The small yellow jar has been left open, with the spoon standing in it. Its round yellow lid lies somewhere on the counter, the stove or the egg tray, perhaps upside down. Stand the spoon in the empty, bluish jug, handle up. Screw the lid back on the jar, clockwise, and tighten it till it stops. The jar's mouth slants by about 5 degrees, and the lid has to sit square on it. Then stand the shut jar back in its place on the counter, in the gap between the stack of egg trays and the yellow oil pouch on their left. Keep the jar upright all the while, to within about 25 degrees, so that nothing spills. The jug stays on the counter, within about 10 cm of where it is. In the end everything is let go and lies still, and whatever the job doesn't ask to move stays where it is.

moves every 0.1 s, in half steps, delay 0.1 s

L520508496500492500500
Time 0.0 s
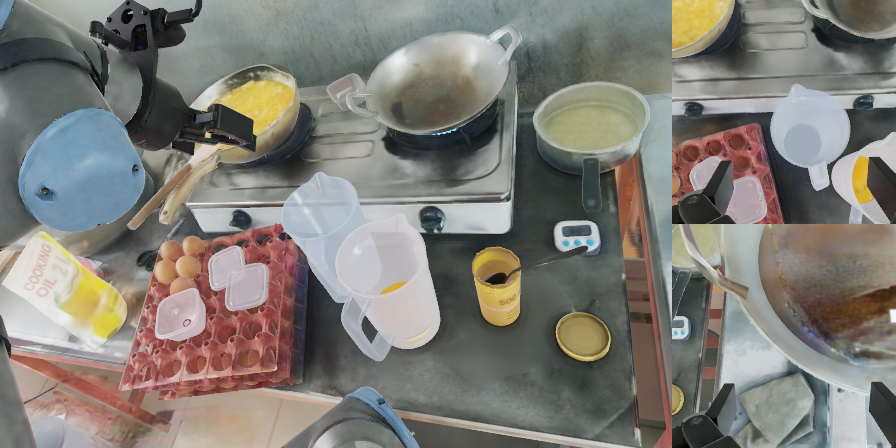C547 R607592319513588545597498476087 L430589366512587548596501474087

L539518490500484500500
L572534481498472498490
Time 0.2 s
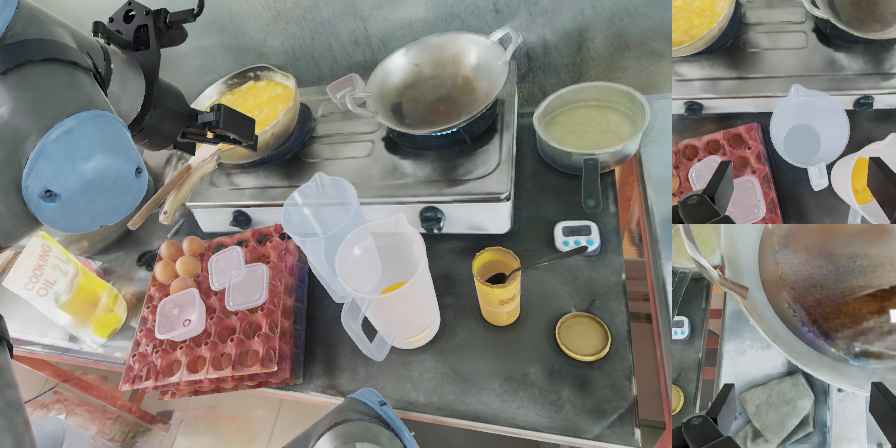C547 R607592319513588545597498476087 L432589366511587548597501476087

L587542478498466498490
L611552473498456498482
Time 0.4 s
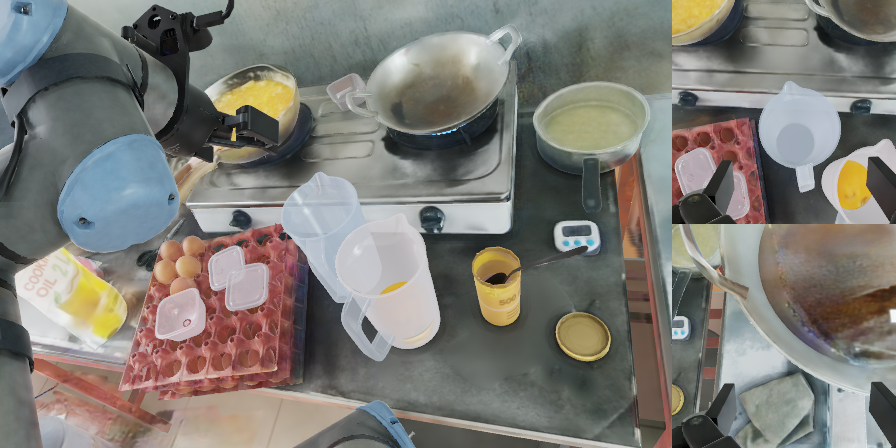C547 R607592319513588545597498476087 L438592364507587548599501485082

L619556471498452498492
L626558468498450498485
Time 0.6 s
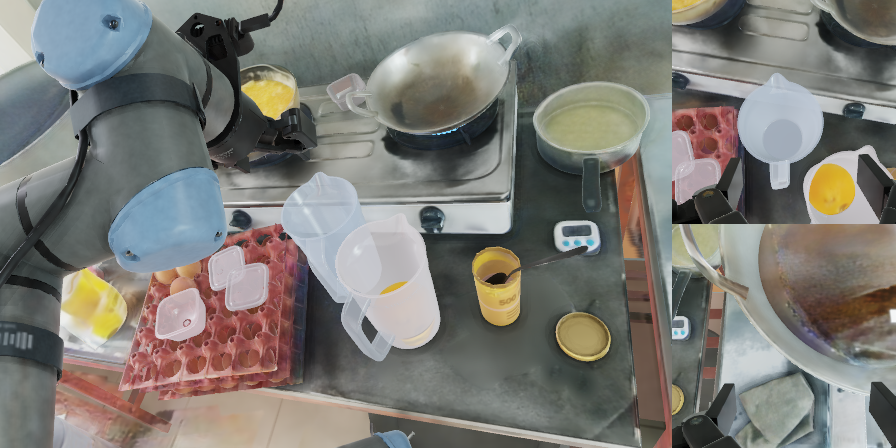C547 R607592319513588545597498476087 L448597362500587548600500499073

L626558468498452498493
L628556467498450498488
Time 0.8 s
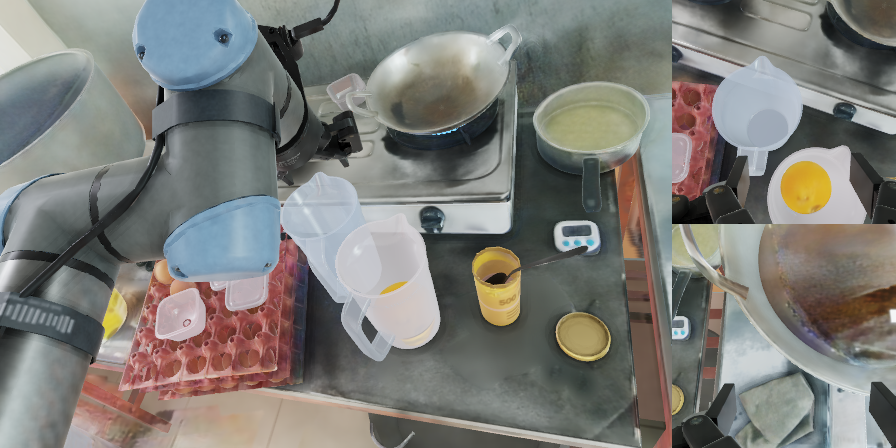C547 R607592319513588545597498476087 L460602359493588547599500515065

L628554467498450498494
L630548467498450498491
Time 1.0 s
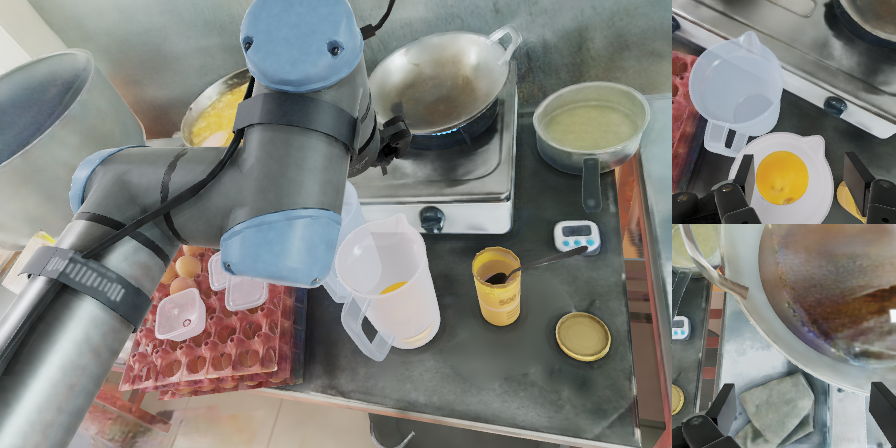C547 R607592319513588545597498476087 L471608356487588545595499530059

L630546465498452498500
L630542465498450498494
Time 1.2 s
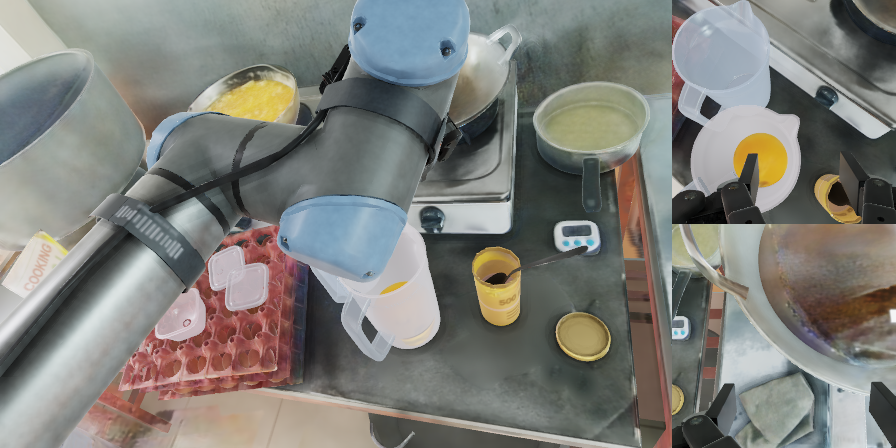C547 R607592319513588545597498476087 L483612353480589541589499545054

L630542465498450498500
L631540464498450498500
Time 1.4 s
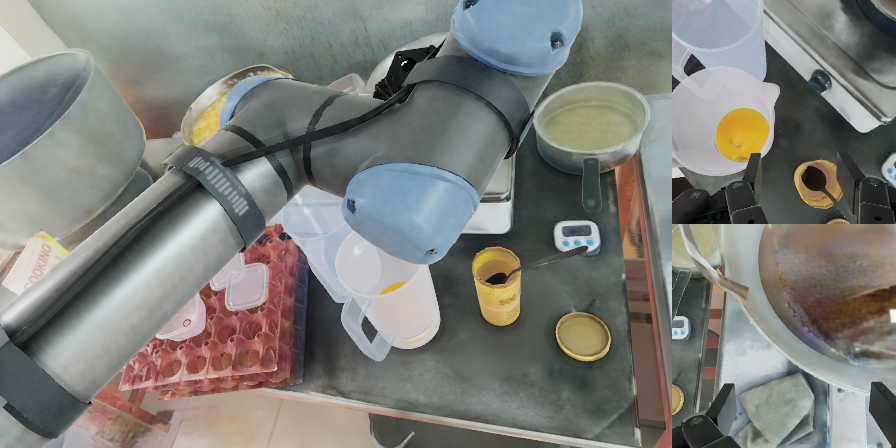C547 R607592319513588545597498476087 L495616350474589537581499558051

L633538464498452498500
L635536464498452498500
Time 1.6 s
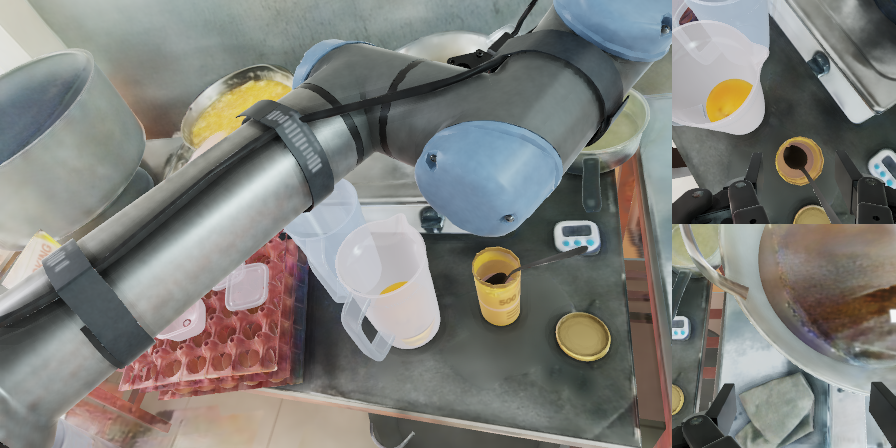C547 R607592319513588545597498476087 L507620346469590532571499570050

L633536464498452498500
L618548467498454498500
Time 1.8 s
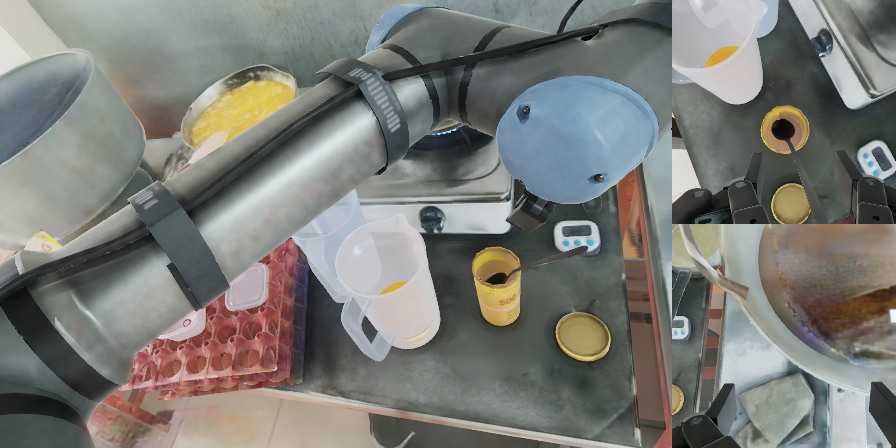C547 R607592319513588545597498476087 L519623343465590526560500580050

L601560473498458498500
L549566488500474500500
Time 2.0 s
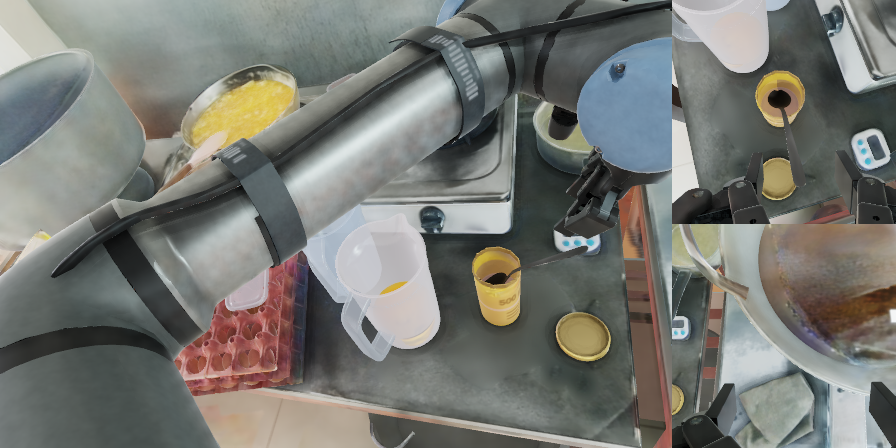C547 R607592319513588545597498476087 L529627340463590520548500588050

L509564502500490500500
L485540507
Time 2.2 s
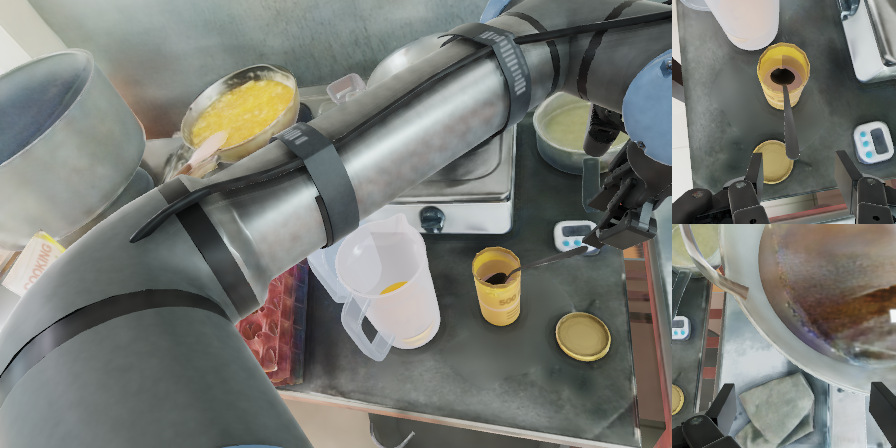C547 R607592319513588545597498476087 L534633339461591517540500591050

L493516506
hold
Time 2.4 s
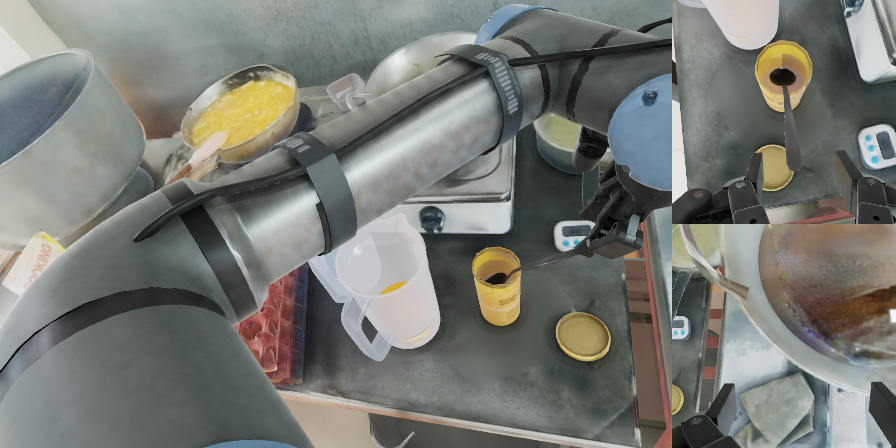C547 R607592319513588545597498476087 L532637340461591517541500591050

hold
L498514498500496500500
L495530497500492500500
L490548500500492500500
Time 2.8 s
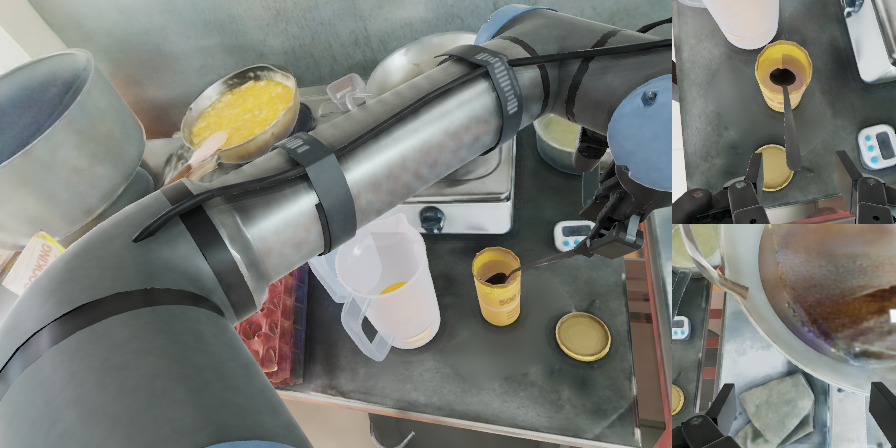C547 R607592319513588545597498476087 L532638340461591517540500592050

L486552503500494500500
L483548506
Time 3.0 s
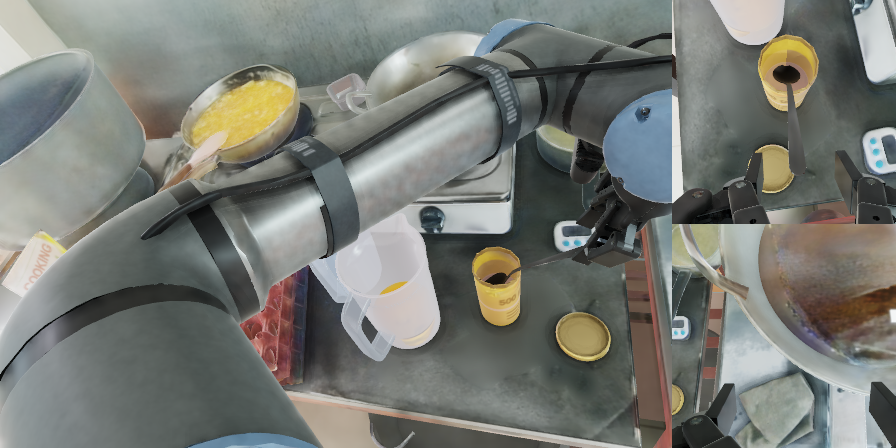C547 R607592319513588545597498476087 L531642340461591516537500593050

L483544506
L489528504500500500460
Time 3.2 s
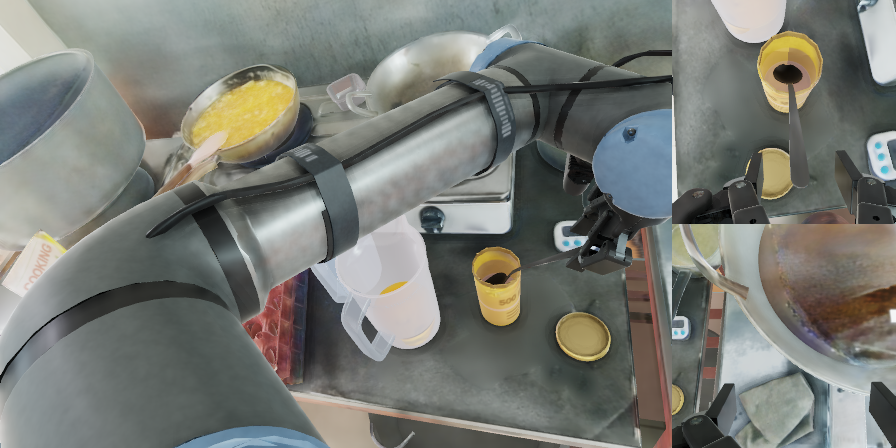C547 R607592319513588545597498476087 L530646340461591516537500593050

L496514501500500500460
L500502500500500500460
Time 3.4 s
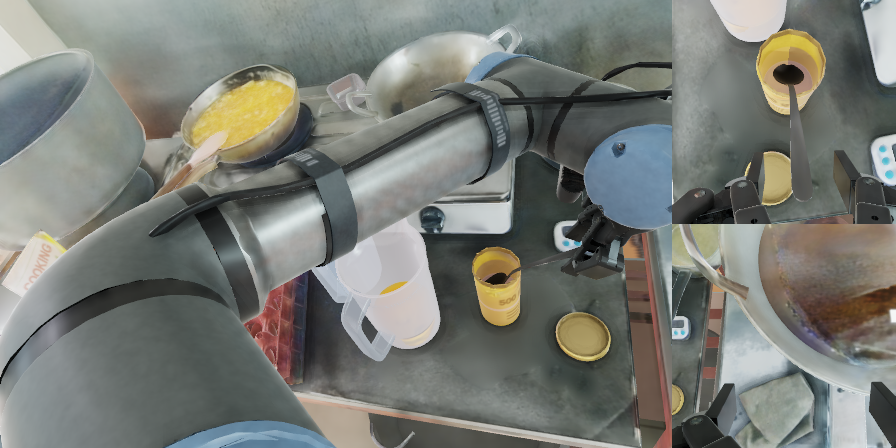C547 R607592319513588545597498476087 L529648341461591516537500593041

L500502500500500500467
L500502500500500500482
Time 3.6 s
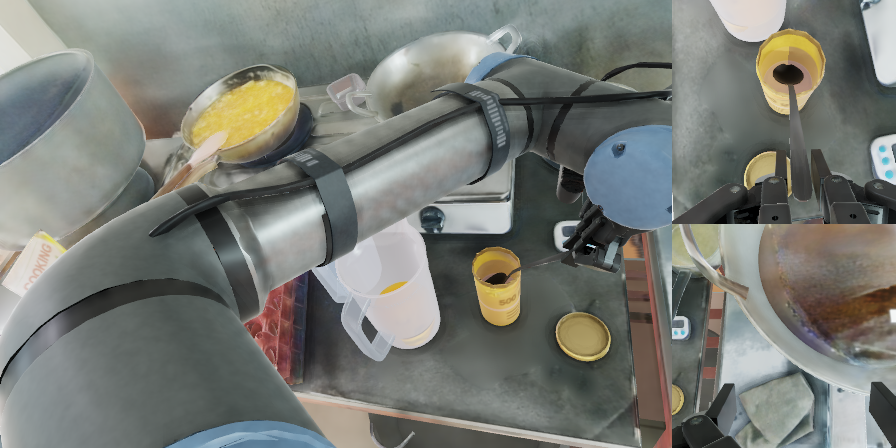C547 R607592319513588545597498476087 L529648341461591516537500593015

L500502500500500500488
L500502500500500500488
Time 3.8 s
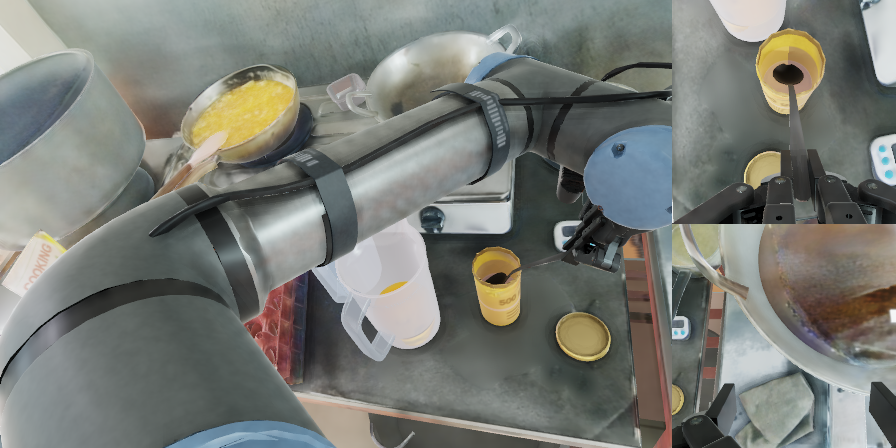C547 R607592319513588545597498476087 L529648341461591516537500593012

L500500500500500500488
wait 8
L502478500
L502456500
R486512503498504502500 L506420499
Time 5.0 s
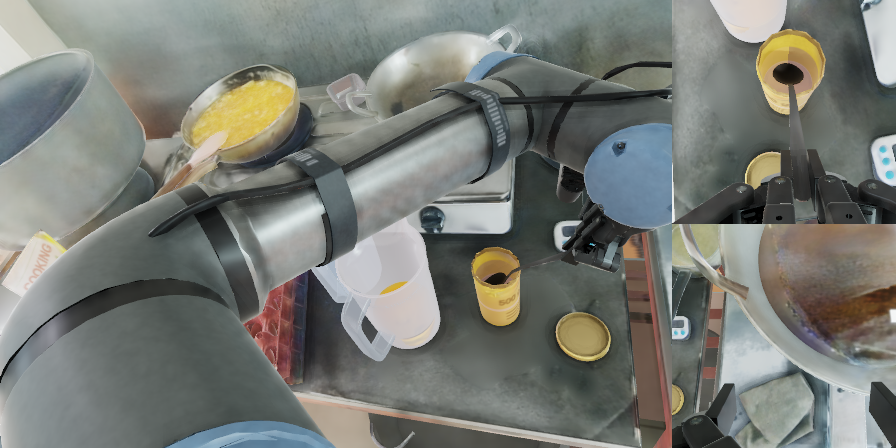C547 R607592319513588545597498476087 L529647341461591515537500593012

R472524504495508503500 L507402496
R444548508491516506500 L506386499
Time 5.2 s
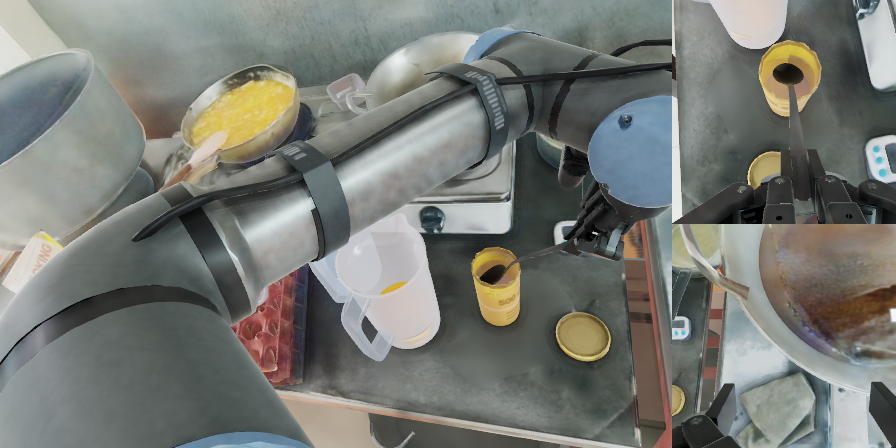C547 R605593319513589545597499475087 L529640340460591515537500593012

R429560511488520509500 L502384500
R405580516484528512500 L476384511494506493490
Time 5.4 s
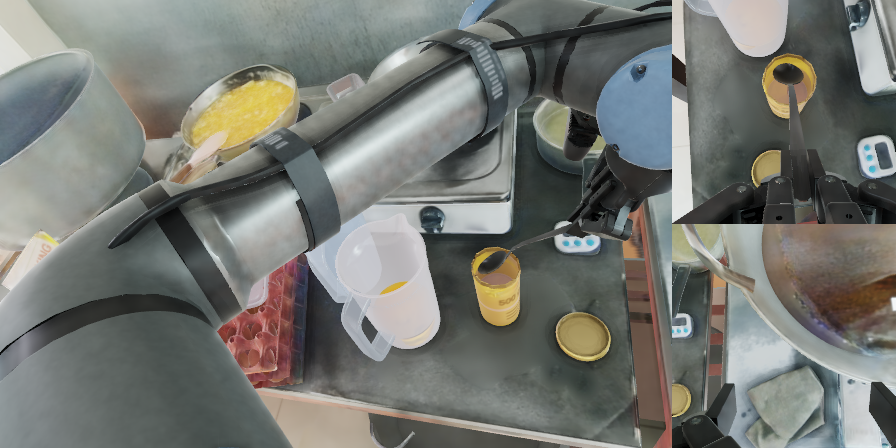C547 R600597320513590541595500470087 L530630340460591515537500593012

R397588517482530512500 L452384522491512486490
R387596517480532512500 L425386534488518480490
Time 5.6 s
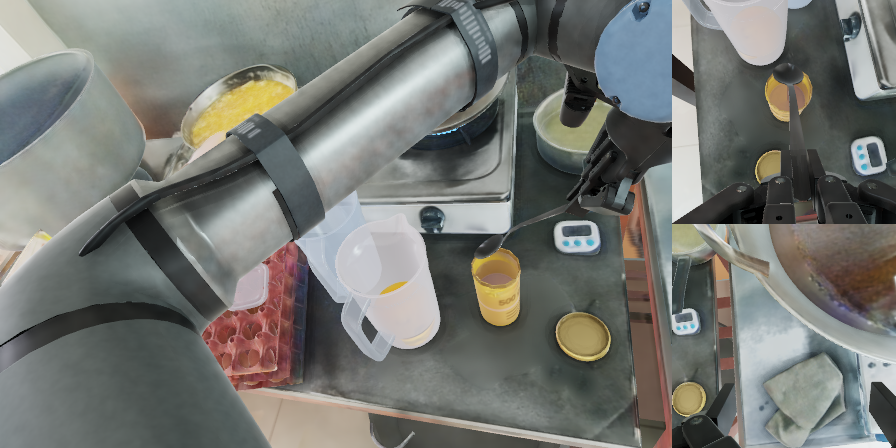C547 R592604321513593536592502462087 L527619341463592514538501592012

R389596517482532514500 L421386535488518480490
R387596517481532514500 L408402540488520480490
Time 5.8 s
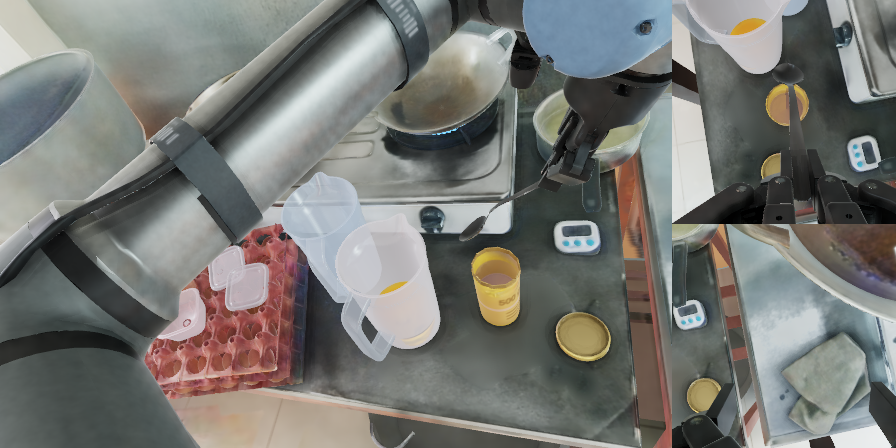C547 R582613323513595529588503453087 L521609344469594513544502590012

R387598517482532514500 L401412543488520480490
R387596517481532514500 L385438548488518480490
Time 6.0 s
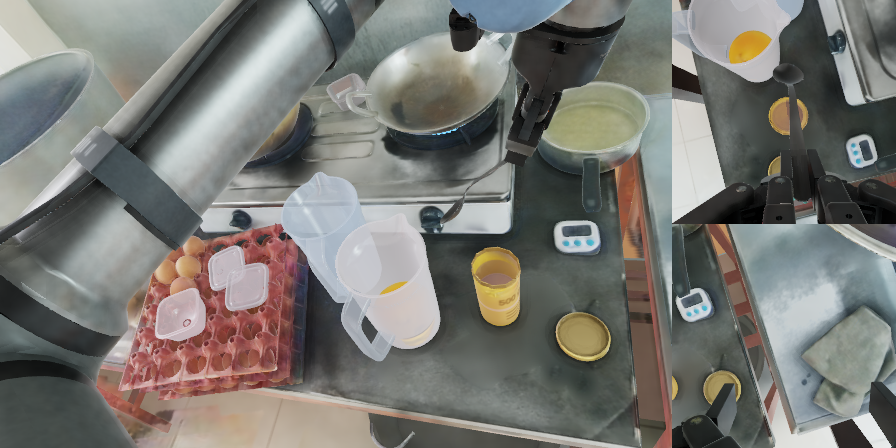C547 R572621325511597522583504444087 L512600348476596510549503587012

R389596517482532514500 L380454552488518480490
R393598516482532512500 L375474555488516482490
